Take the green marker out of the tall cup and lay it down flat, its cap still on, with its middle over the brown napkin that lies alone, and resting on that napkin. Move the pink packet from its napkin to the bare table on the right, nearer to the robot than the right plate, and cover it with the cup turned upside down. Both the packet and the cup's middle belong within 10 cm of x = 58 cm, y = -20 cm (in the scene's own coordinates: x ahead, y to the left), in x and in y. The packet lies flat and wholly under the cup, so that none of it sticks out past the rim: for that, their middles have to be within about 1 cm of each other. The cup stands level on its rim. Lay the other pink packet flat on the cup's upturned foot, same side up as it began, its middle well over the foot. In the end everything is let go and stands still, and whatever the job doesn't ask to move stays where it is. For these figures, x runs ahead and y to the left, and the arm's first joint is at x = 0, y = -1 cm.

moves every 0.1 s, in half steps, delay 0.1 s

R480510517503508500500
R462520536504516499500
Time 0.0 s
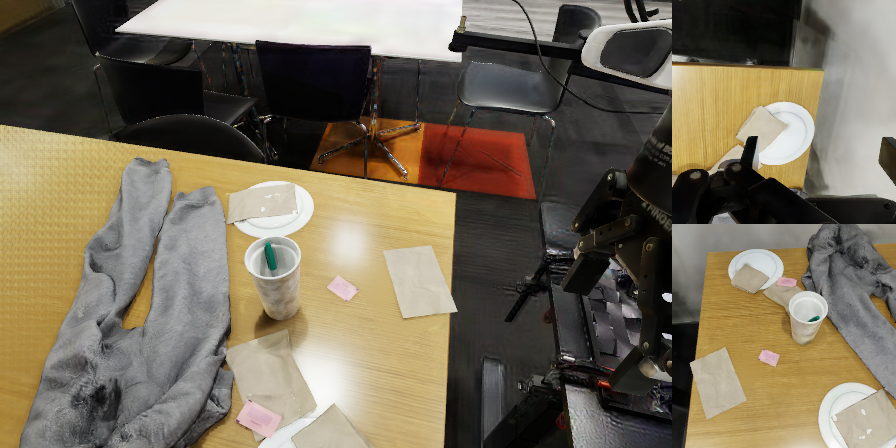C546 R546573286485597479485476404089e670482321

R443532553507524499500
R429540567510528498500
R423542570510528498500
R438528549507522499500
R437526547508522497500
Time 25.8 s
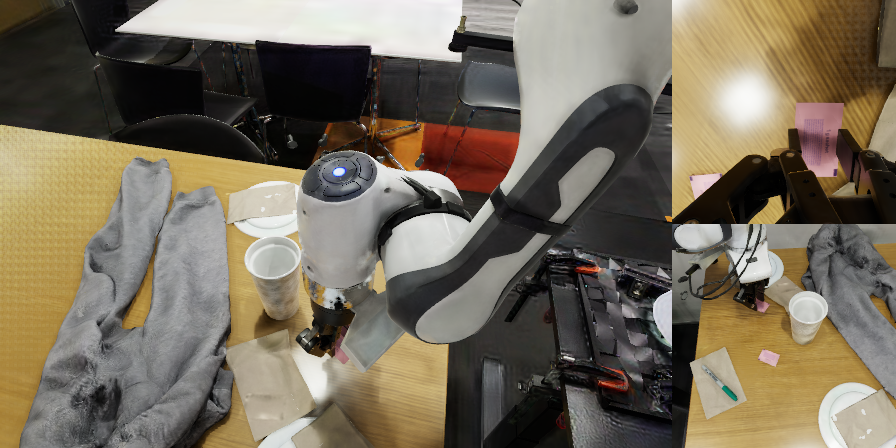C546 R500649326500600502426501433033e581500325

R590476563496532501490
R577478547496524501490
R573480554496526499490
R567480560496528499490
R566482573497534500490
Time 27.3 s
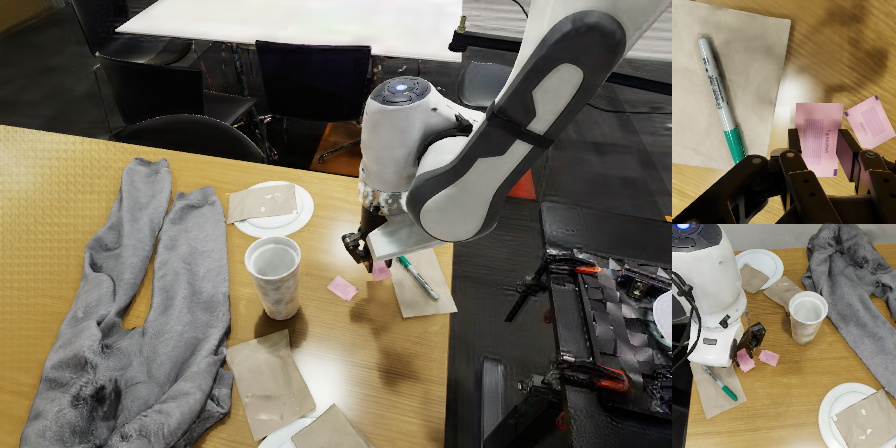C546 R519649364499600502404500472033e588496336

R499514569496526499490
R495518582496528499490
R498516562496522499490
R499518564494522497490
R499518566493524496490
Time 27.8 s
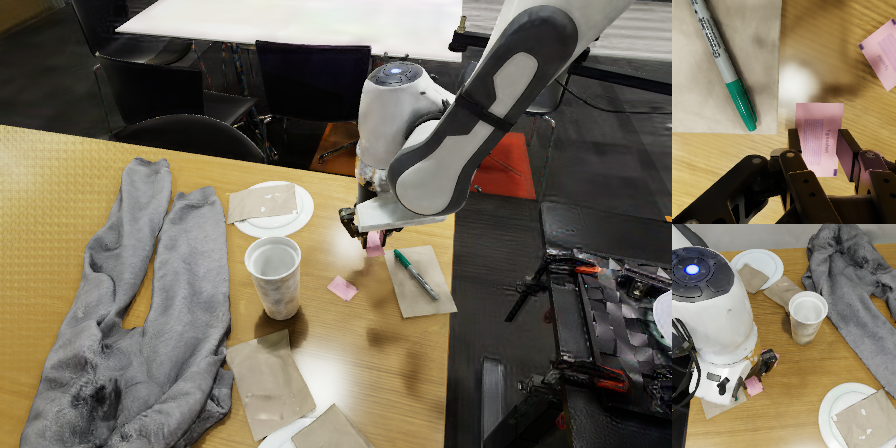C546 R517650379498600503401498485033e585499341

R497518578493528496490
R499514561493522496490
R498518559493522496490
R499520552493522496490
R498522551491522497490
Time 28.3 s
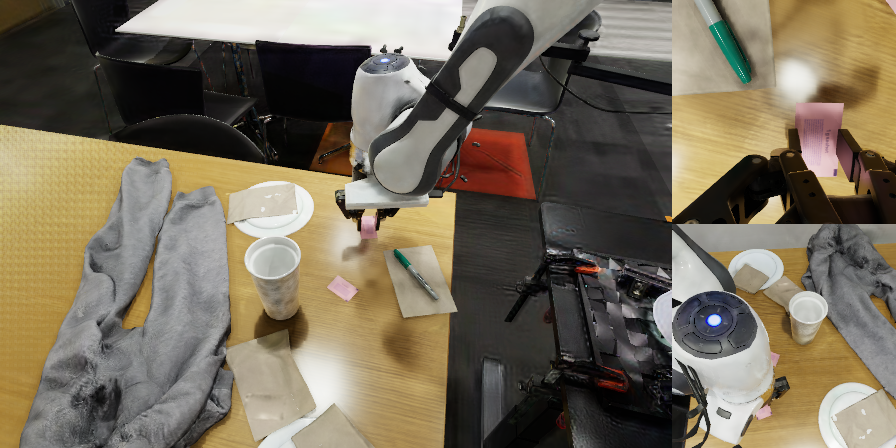C546 R516653392498600503400499497033e582503346

R499520547491520497490
R502526533491516497490
R504528518494514497490
R504528507494510497490
R504526499493508499490
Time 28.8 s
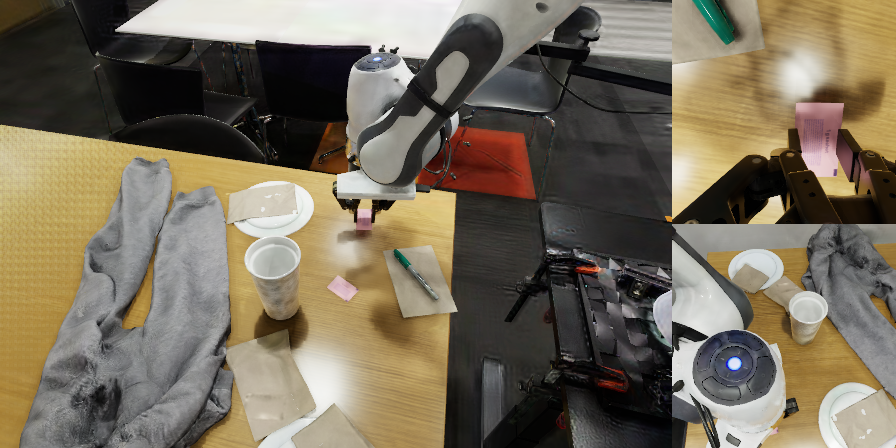C546 R515657400499600503400499505033e580508350

R504522499493508499490
R504516499493508499490
R504516499494506500490
R504516496494506500490
R506516494494506500490
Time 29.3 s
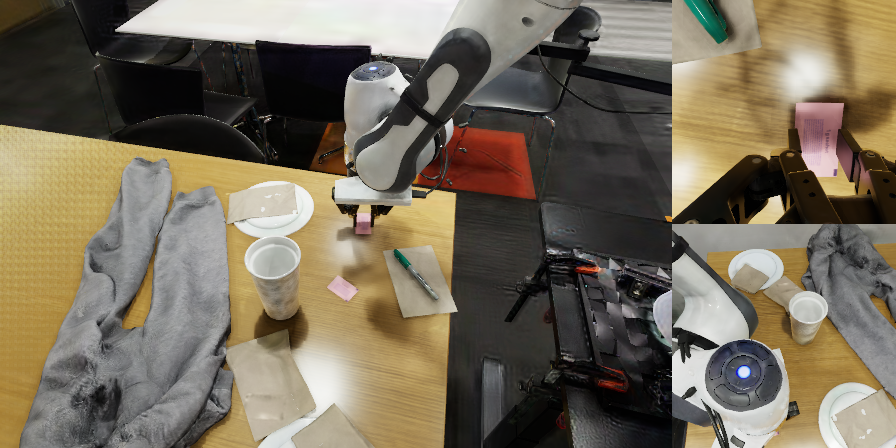C546 R515661401500600503400500506033e578511350

R504512496494506500490
R504508496493506501490
R503504494494506503490
R503500494494506503490
R503500494494504503490
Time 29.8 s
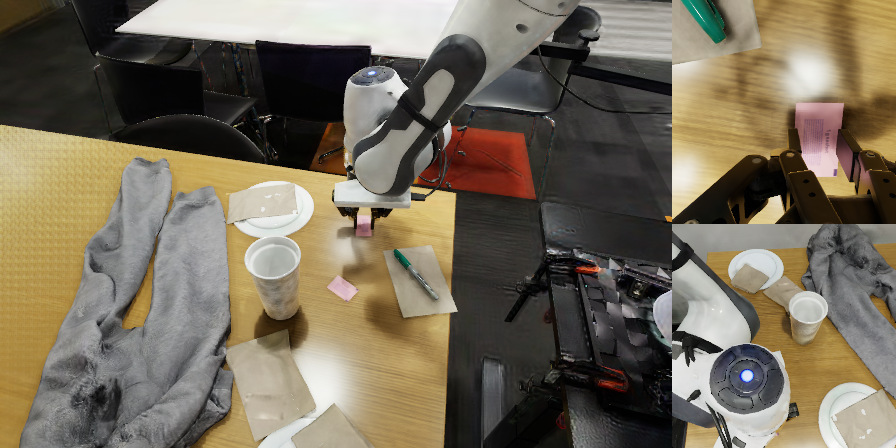C546 R515663401501600503400500506033e577513351

R503500494494504503490
R503500494496502501490
R503500494
R503498494
R503498494
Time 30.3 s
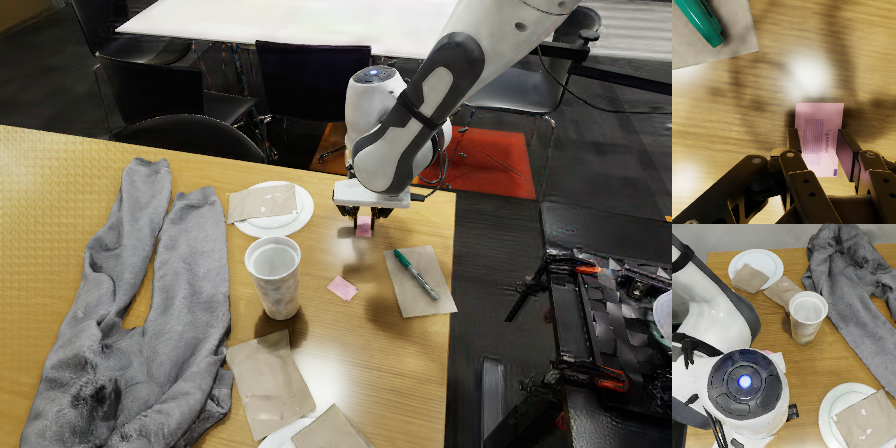C546 R515663401500600501400500509033e577513352

R503498497
R504498499
R504498499
R504498499
R504498499
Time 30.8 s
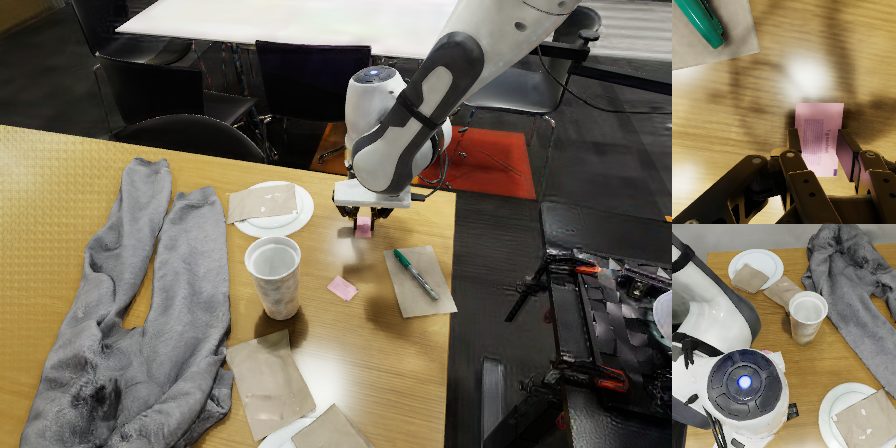C546 R515663401499600501400499508033e577513352

R504498499
R504496499499502499517
R503496497499502499517
R503496497499500499516
R503496497499500499515
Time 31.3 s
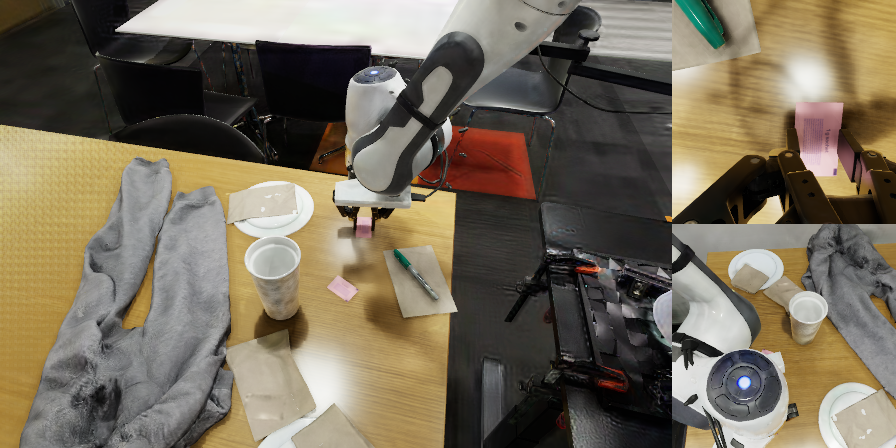C546 R515663401500600501400499508040e577513352

R503496497499500499505
R501496499
R500496500
hold
hold
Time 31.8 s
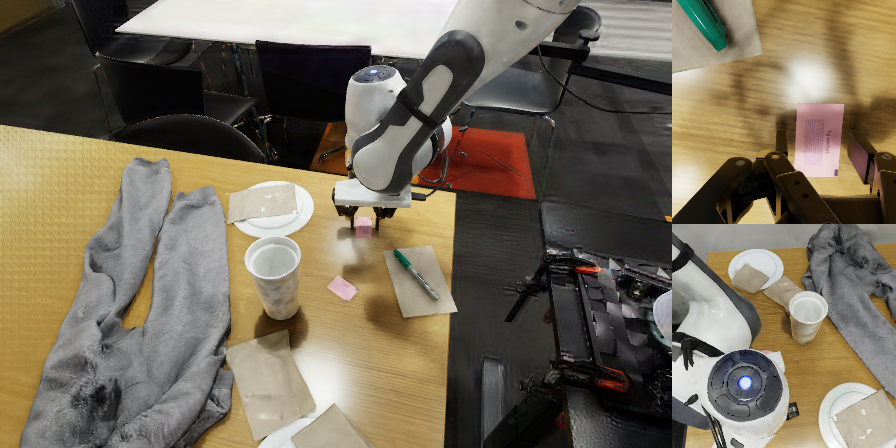C546 R515663400500600500400500508050e577512352

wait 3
R500472500
R499444499499502501500
R484430482483506506500
R471424466470512510500
R461440454458514515500
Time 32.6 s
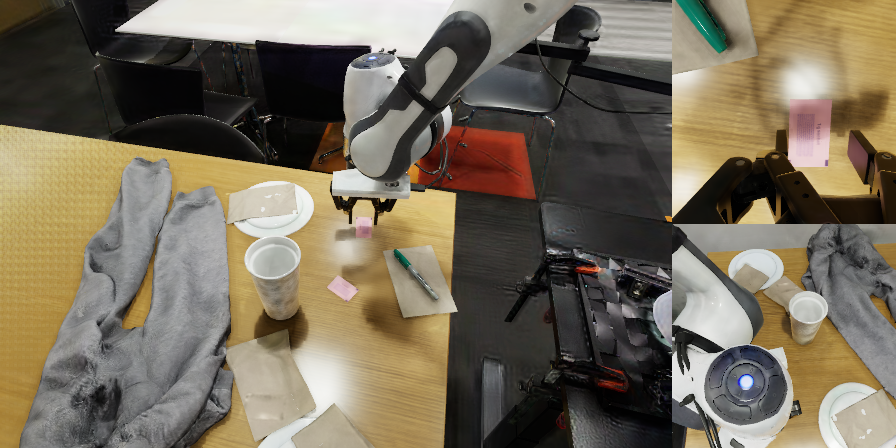C546 R514656399499600496400499510050e580509352

R453458451453516516500
R449476452451516516500
R443488453451516516500
R440492453451516516500
R436498454451518516500
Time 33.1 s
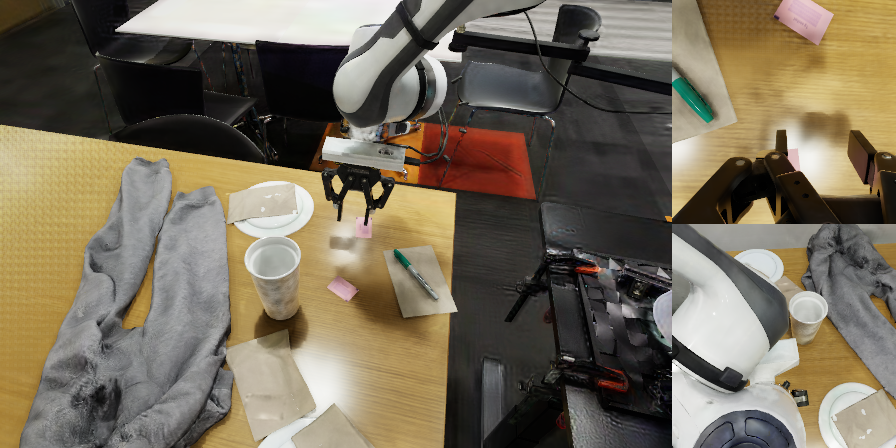C546 R507647388488594467402495521050e586506359

R433504457451518516539
R435508458449518515539
R435508458449518515536
R435508461449520515527
R435508461449520515518
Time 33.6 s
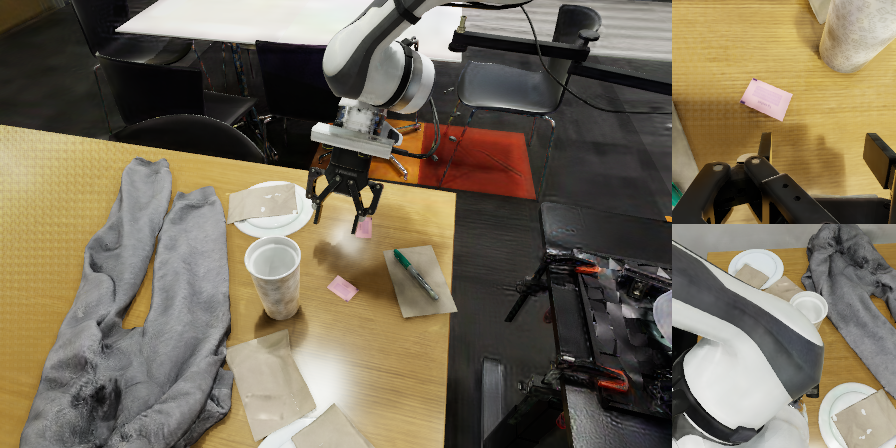C546 R497642378474577441406493532075e588511367

R437510461451520513509
R452516475462514510500
R456518479468514507500
R462518482470512505500
R463518481472512506500
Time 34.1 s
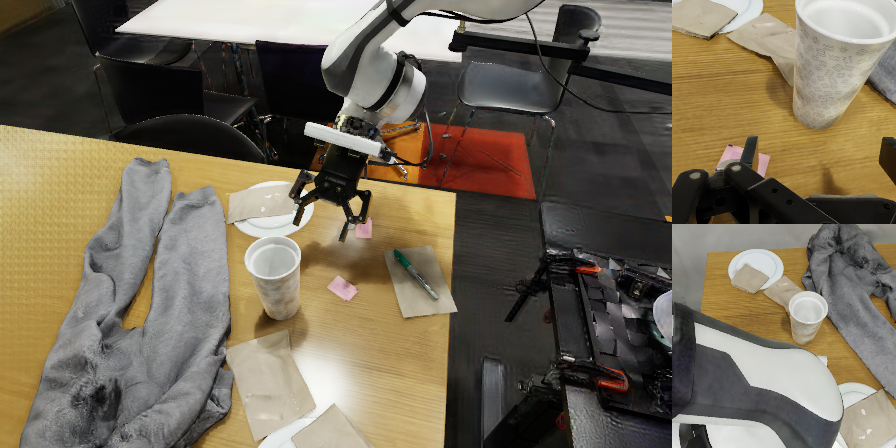C546 R489639371463556426409495542089e588518374

R467520485476510504500
R476524490482508502500
R480524495483508500500
R480524495484508499500
R480522492483508500500
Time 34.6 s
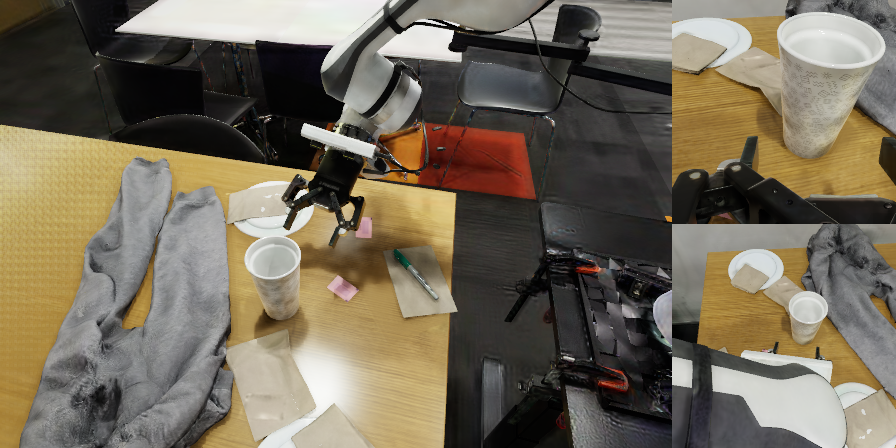C546 R485638367458545422411496546089e588523377

R482524493486508500500
R484526493487508499500
R487528496489506497500
R490528499491504497500
R493530501493504496500
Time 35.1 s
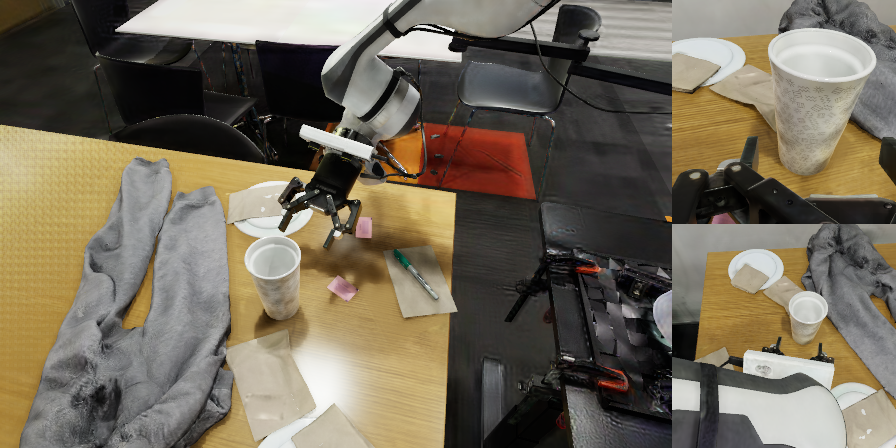C546 R483637365455539420412498548089e588525379

R494530503496504496500
R494530503496504496500
R494530503496504496500
R496528501496504496500
R496520501
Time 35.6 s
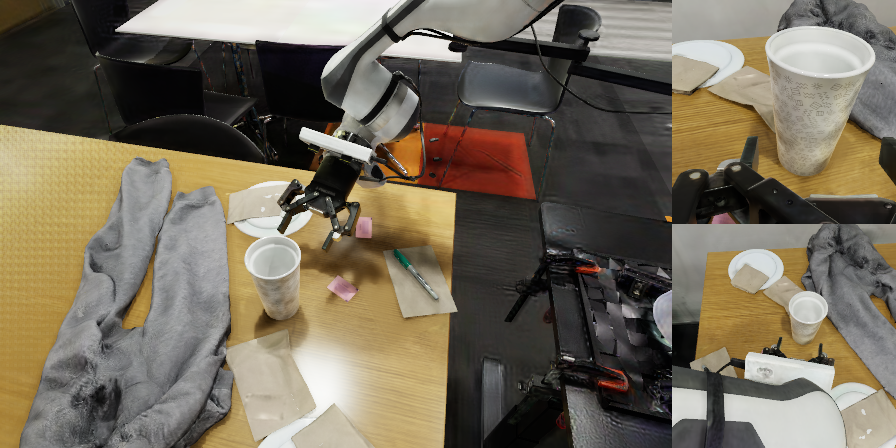C546 R482638365454538419413498549089e587527380

R497512503
R497502503
R497496503
R499494501
R501496499
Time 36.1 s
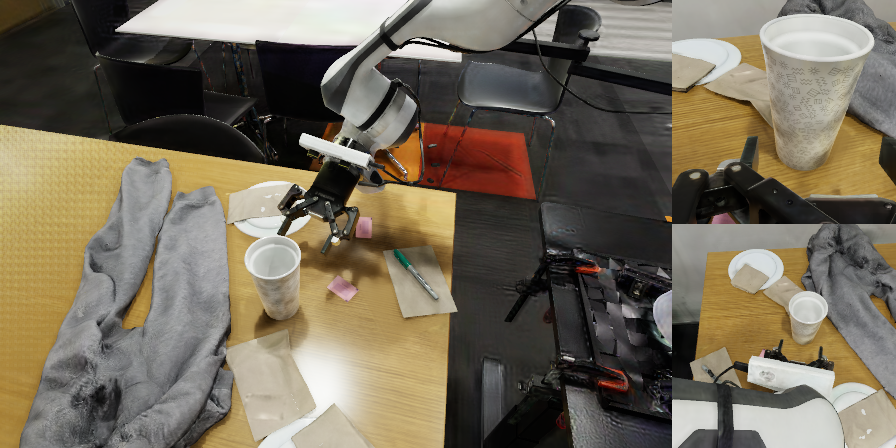C546 R482641366454537419413500550089e587530380

R503498497
R504500499
R504500499
R504500499
R504500499
R504500499
R498506487
R491512475
R477522452
R465534432
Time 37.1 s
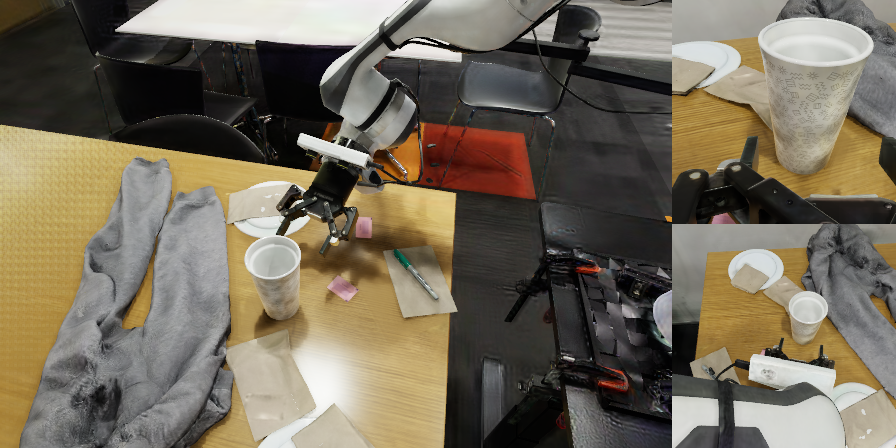C546 R481640364454537419413501550089e586530380

R455542423
R453548420
R460544438
R468536458
R474528480
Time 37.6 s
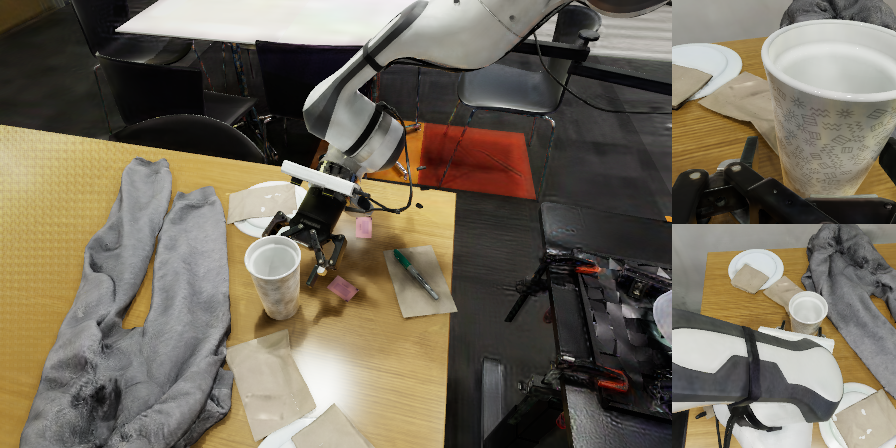C546 R476645351455538419413502549089e582532376

R479522493
R482518499
R483516500
R483516500
R483514500
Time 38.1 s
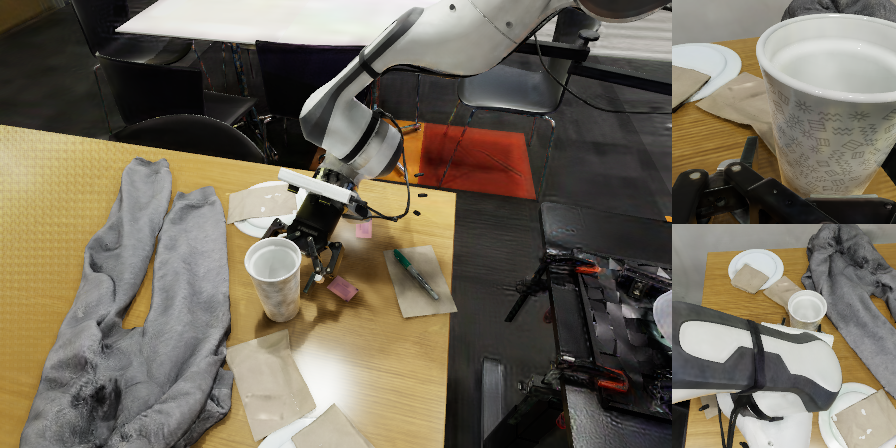C546 R475646349455538419413502549089e581533376

R483514500
R484514499
R489510500501500504460
R494506500503500503460
R499502501501500501460
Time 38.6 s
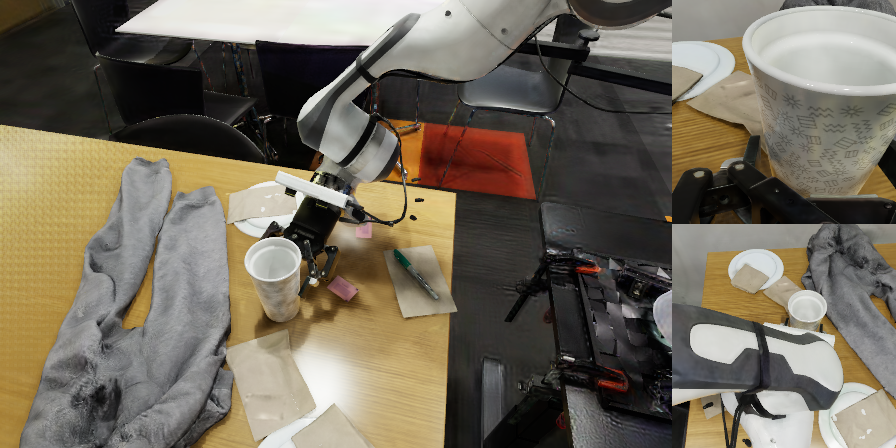C546 R473648348454538420413501550081e580535375

R500498503501500501460
R501480501504498499460
R501460504508498497460
R506450511523496491490
R514440517535494484490
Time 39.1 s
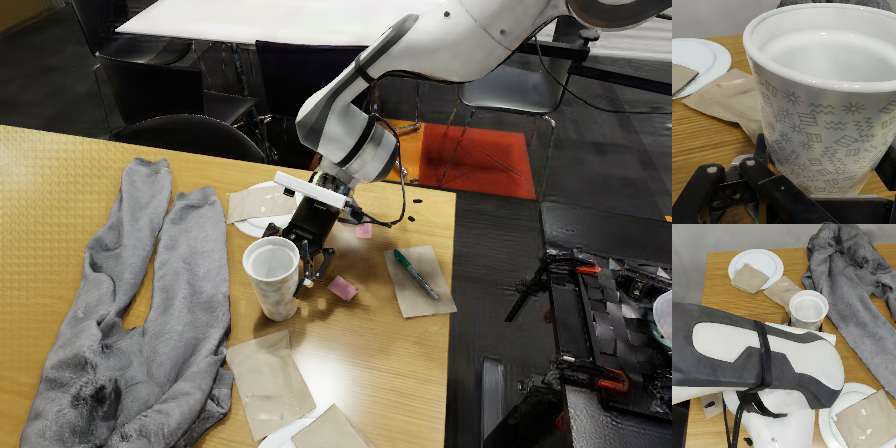C546 R471648349453539421414499551076e579534374

R527442521544490478490
R540450522549488473490
R548458525552488470490
R553468529552490470490
R553474532552492470490
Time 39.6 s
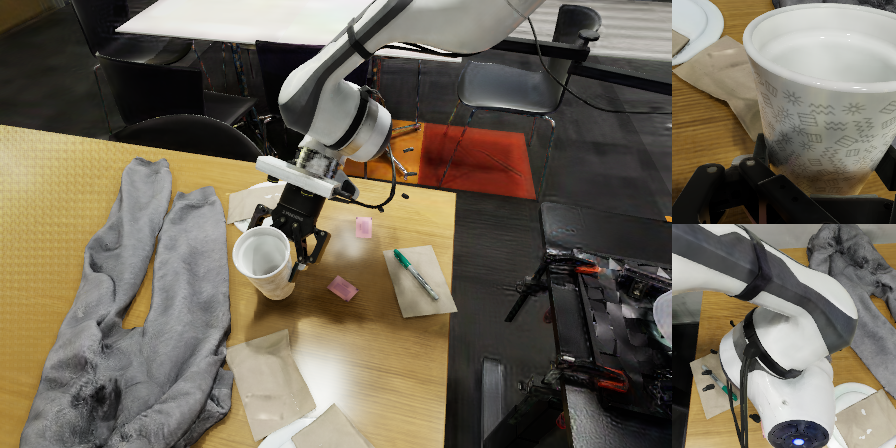C546 R470643354461562432411493546076e578523366

R553476535552494470490
R554480536551494471490
R553482538551496471490
R551486539551496471490
R550490541552496473490
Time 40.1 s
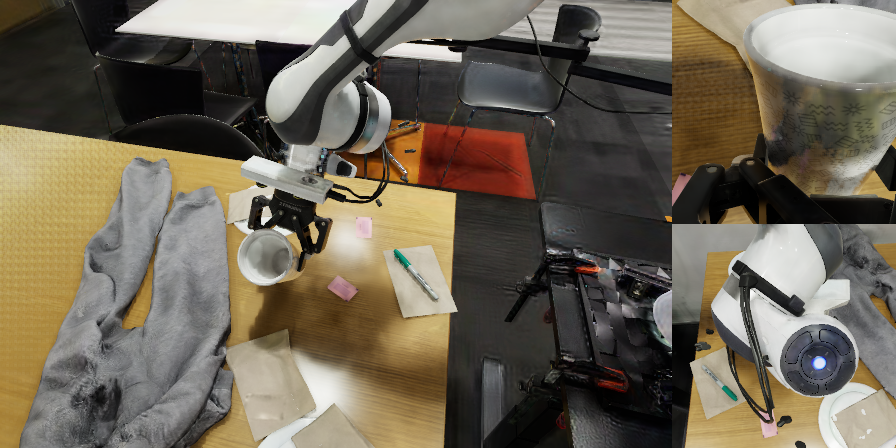C546 R474643360474585454408493538076e577515354

R549494542551496474490
R547498543552496475490
R546502545552498475490
R546504548552498475490
R544508546552498475490
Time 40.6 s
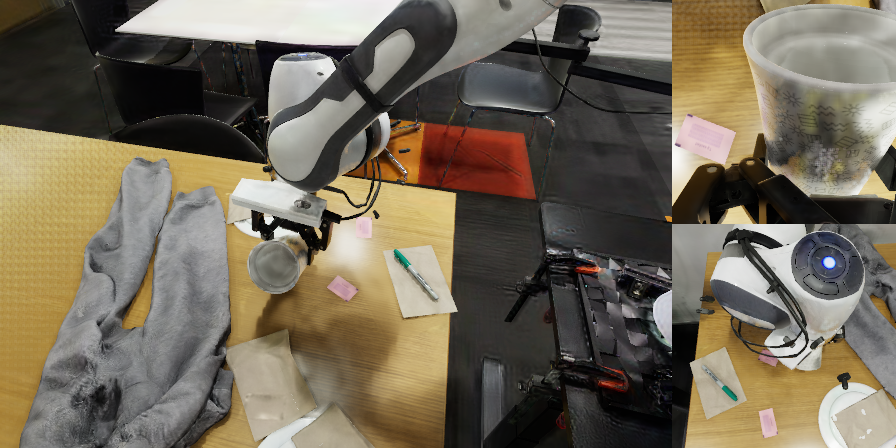C546 R478647366488598483405494531076e574513341

R542514549552498478490
R539522552552498478490
R534526553551498480490
R530520546539500483490
R522516541531500488490
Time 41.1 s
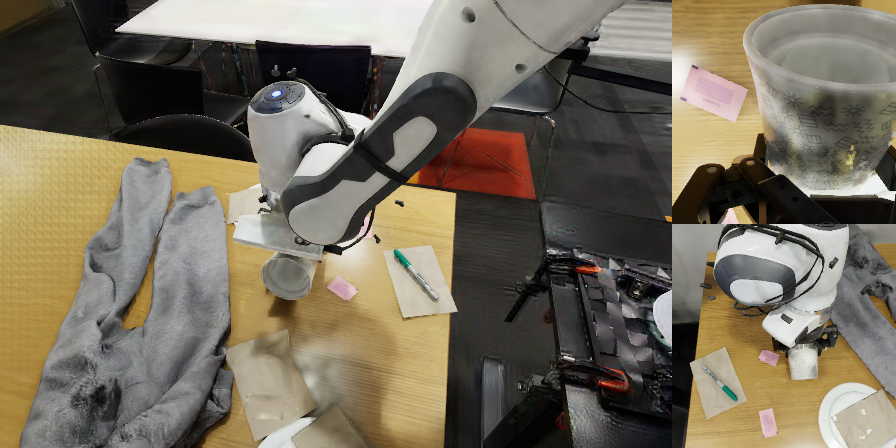C546 R483651371501599512403498526076e570515329

R516512538523502491490
R512508539520502494490
R510508538517502494490
R510508535517502494490
R509502531514502494490
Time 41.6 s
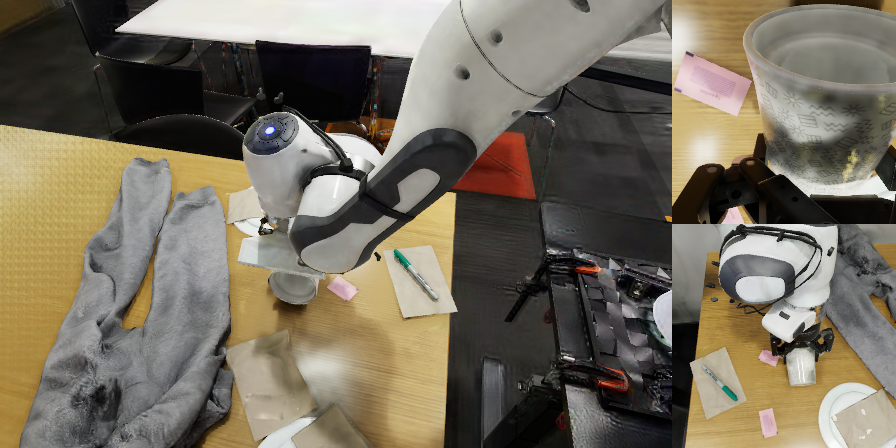C546 R485656373505597523403499524076e567519323

R509504528513504496490
R510508527510504496490
R513506527507504496490
R513504527507504496490
R516504527507504496490
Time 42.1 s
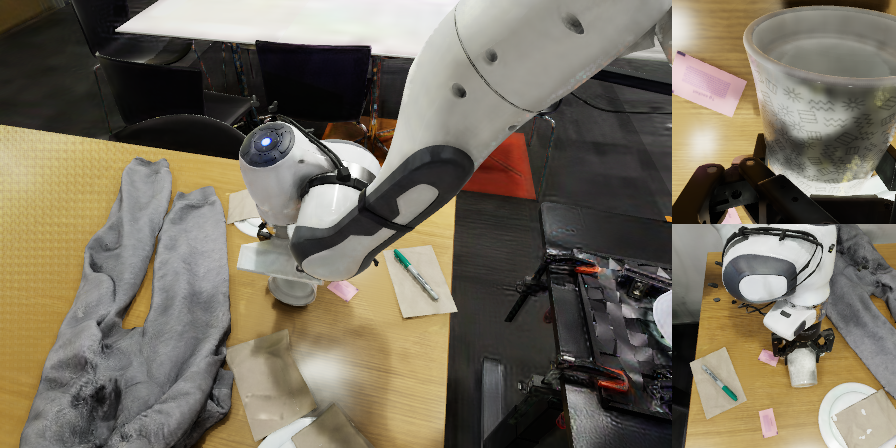C546 R484657374505597526403499524076e567521321

R516504527507504496490
R516504527507504496490
R516504527507504496490
R516504524506504497490
R513504518
R513504513
R511504508
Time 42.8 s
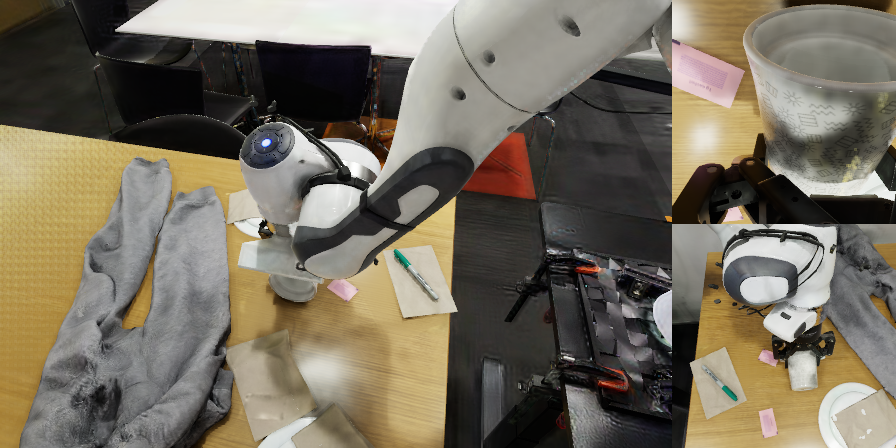C546 R485657376506596528403498525076e566522322

R510504507
R510504507
R510504504
R510504504
R509504503
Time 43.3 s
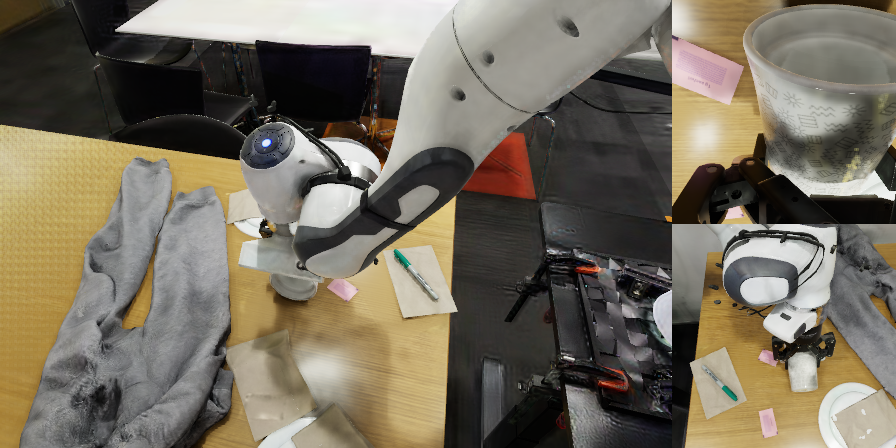C546 R485657377506596529403498525076e566522322

R509504503
R509504503
R510504501
R508504500
R508504500
R508504500
R508504500
R508504500
R508502500500500497514
R508498500500500497513
R508490500489500500513
R503480500480500503507
R491470494463500509500
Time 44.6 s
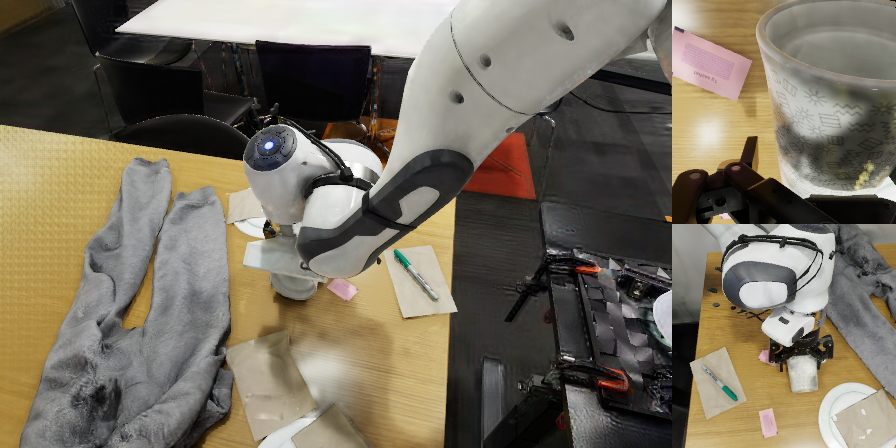C546 R487658378508596529403500526089e566522323

R486462486449498515500
R483460480441496518500
R480460480438496520500
R479462476438496520500
R476466473437496522500
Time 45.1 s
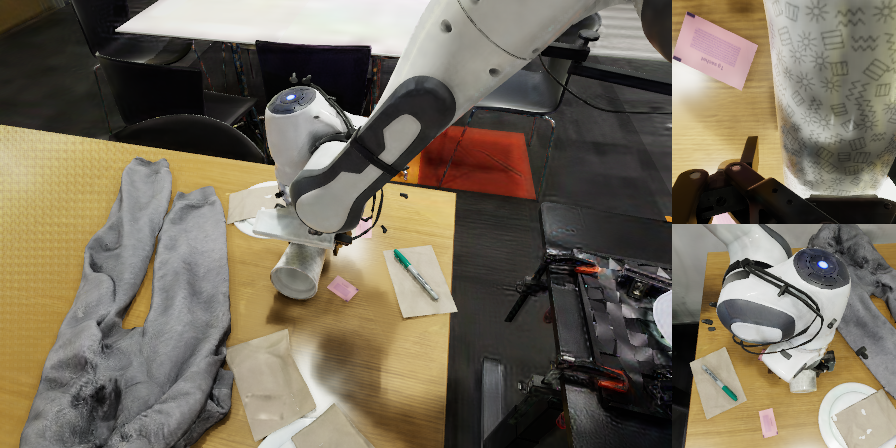C546 R489659381503600503404502528089e569519339

R473470473439494522500
R473470476439494522500
R470474479441496523500
R466480481439496525500
R463484483439496525500
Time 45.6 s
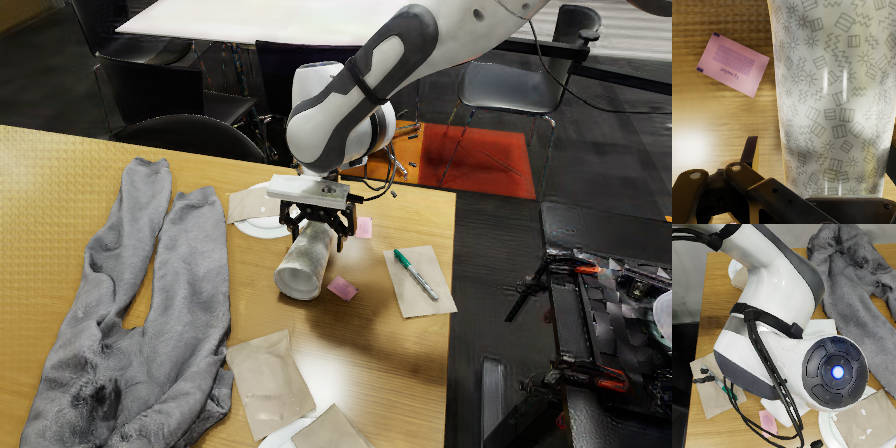C546 R490658379495595468404504528089e574521356

R460488486441496526500
R457488489441498526500
R455488492442500527500
R453484493449500526500
R452482495456500524500
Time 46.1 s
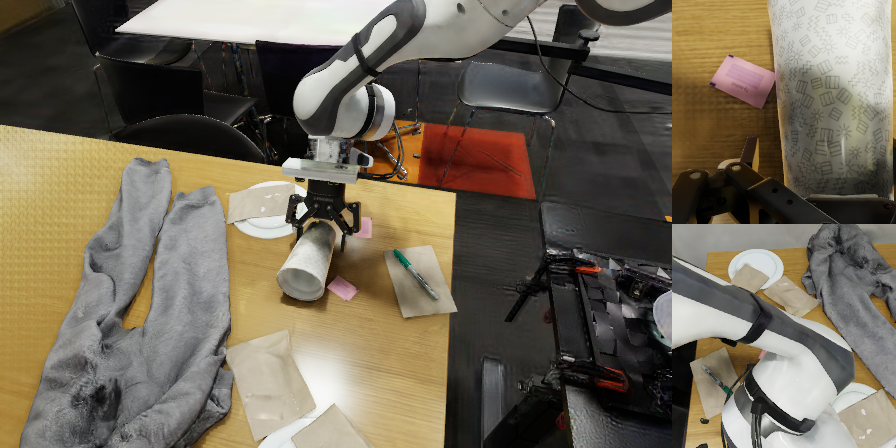C546 R491659379488578438404506526089e578531371

R452478495469500520500
R450476493479500519500
R452472492486500517500
R455470489490498516500
R459468491492498514500
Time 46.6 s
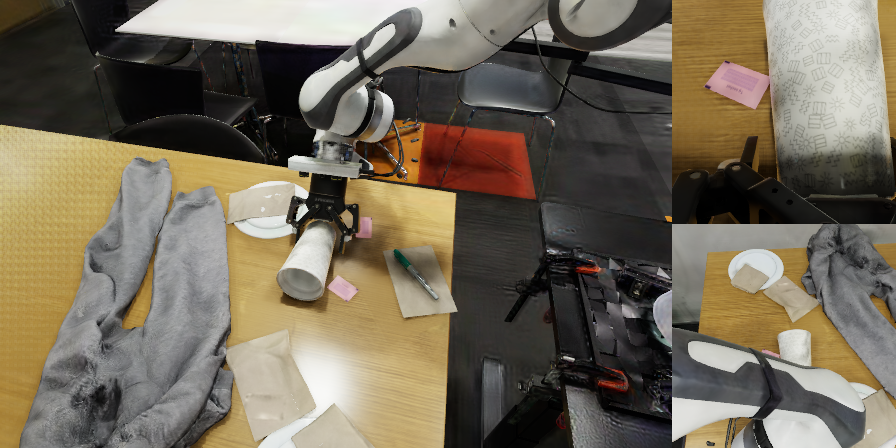C546 R490661379484567428404505526089e579540377

R463468492493500513500
R472474495496500510500
R483486497499500507500
R493494499
hold
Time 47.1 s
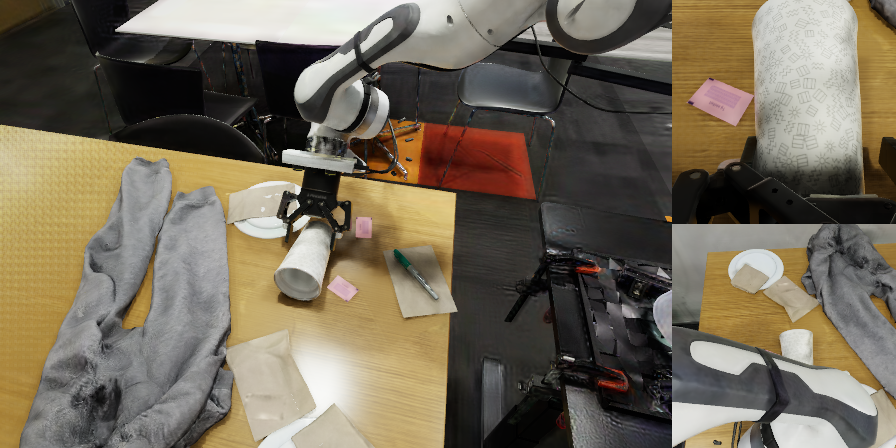C546 R485657378480564426403500526089e579541377

hold
hold
hold
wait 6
R501502499501500499460
R501502499501500499460
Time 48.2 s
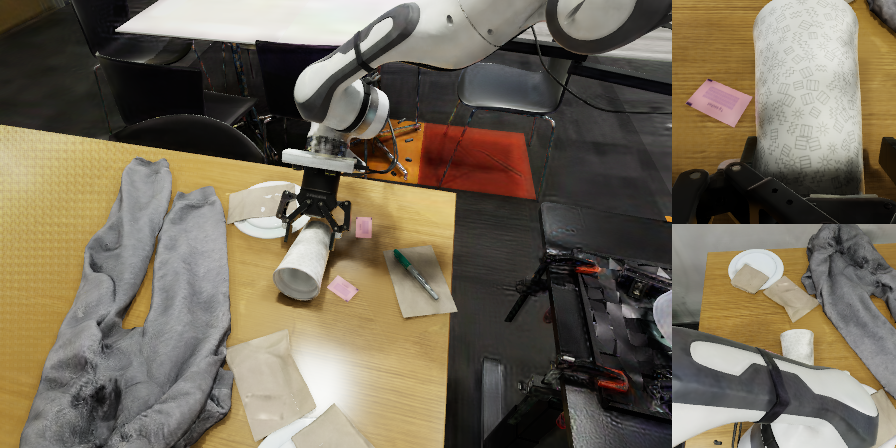C546 R485657378480564426403500526089e579541377

R500500500501500499460
R501500501501500499460
R501478501507500499460
R500456503513500496460
R509426508527500493460
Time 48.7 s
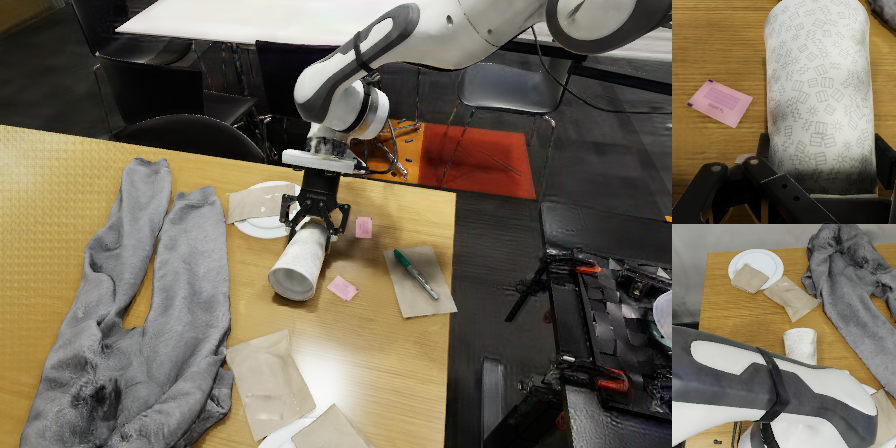C546 R485657378480564426403500526072e579539376

R519400513539500488490
R534392519549500484490
R550396524555500481490
R562410525556500480490
R570424526556502480490
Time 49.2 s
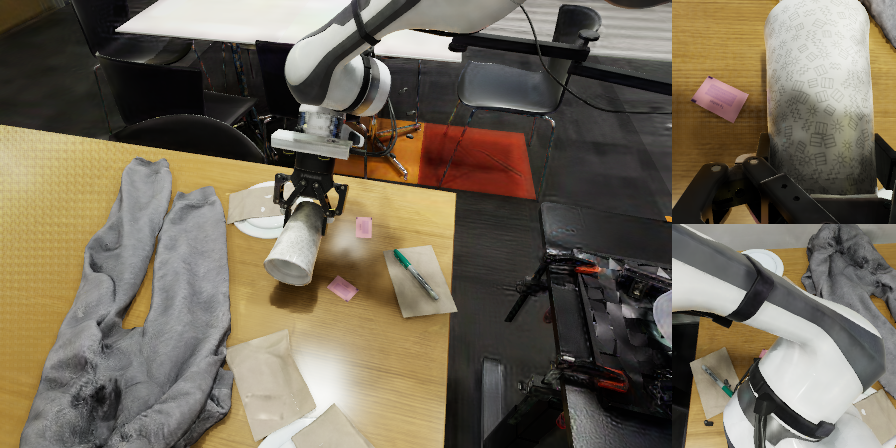C546 R485645381483580443403498525072e580523368

R571434528556502480490
R570438529558502481490
R567442529556502482490
R564442529556502485490
R561446529556502485490
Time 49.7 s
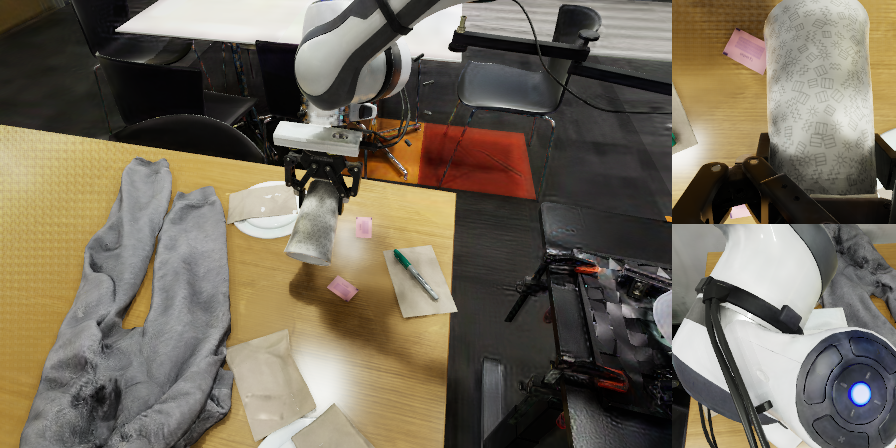C546 R493637387493596474403500525072e583507354

R558450529556502485490
R554456528555502487490
R551460528555500487490
R548466528555500487490
R546470528555500490490
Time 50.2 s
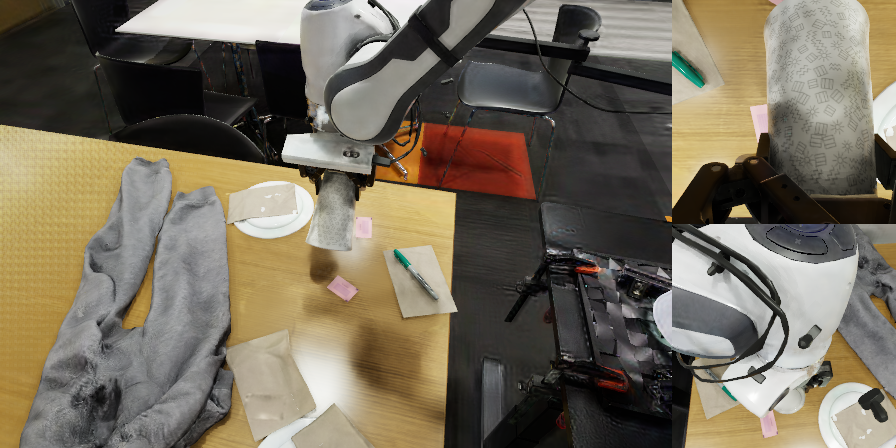C546 R502632393503600508403501525072e585499341

R543474528555500490490
R540478528555500490490
R538482529555498490490
R534488531554498491490
R529502531552498490490
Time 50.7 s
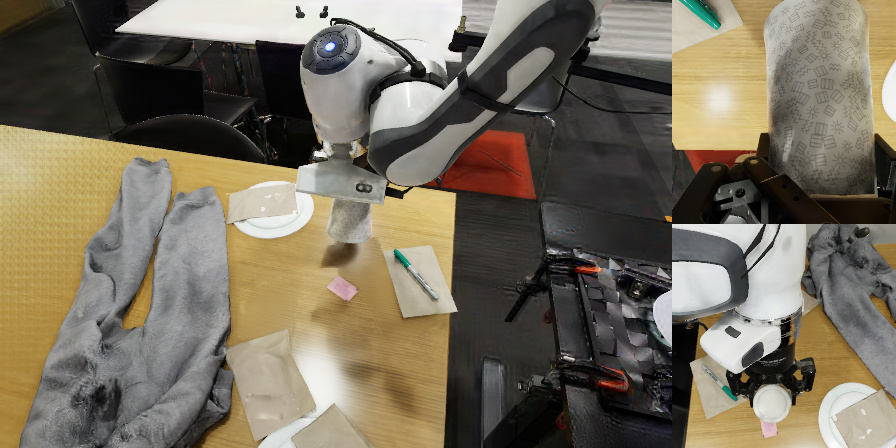C546 R510630397512591540404501526072e584498329

R523512531548498491490
R516516530541496493490
R509516525532496493490
R502512524524496496490
R497508523520496497490
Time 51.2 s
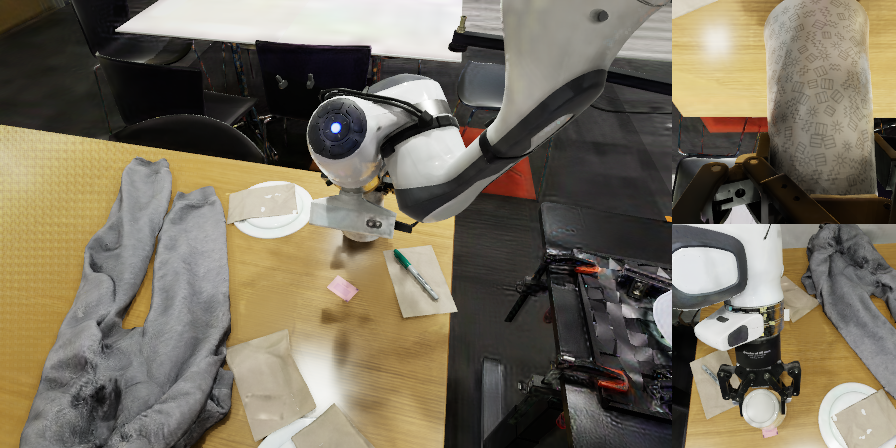C546 R516634400517578560404501527072e580502319

R495506523517496497490
R492502520516496498490
R489502520516494498490
R487500519514494500490
R486498517511494500490
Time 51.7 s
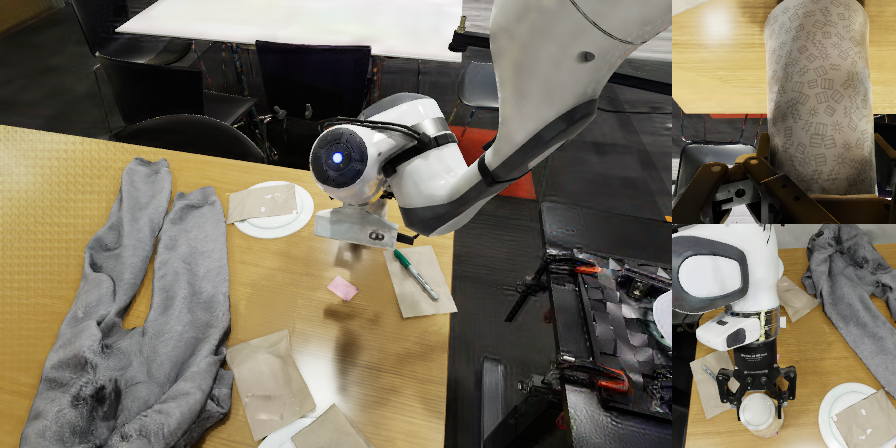C546 R517637401519574565404501527072e577506316

R485494516508494500490
R483492514508494500490
R483490514507494499490
R483488514507494499490
R486492511506496500490
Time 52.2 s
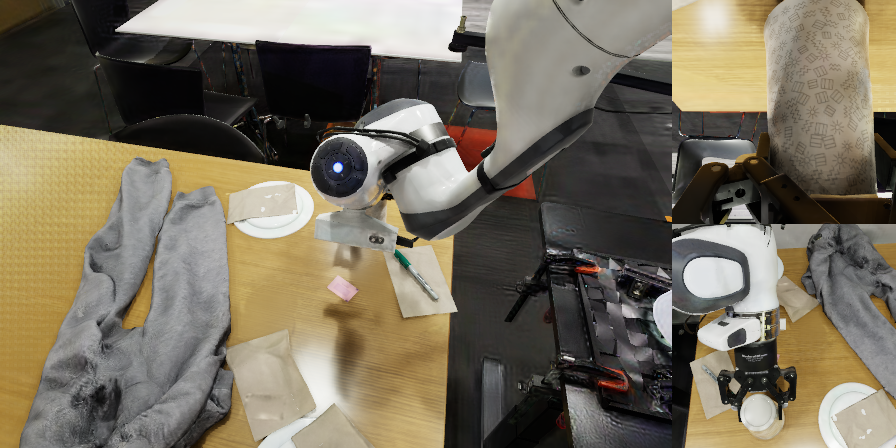C546 R517637402518572567403500526072e576507315

R492494509
R499498504
hold
hold
hold
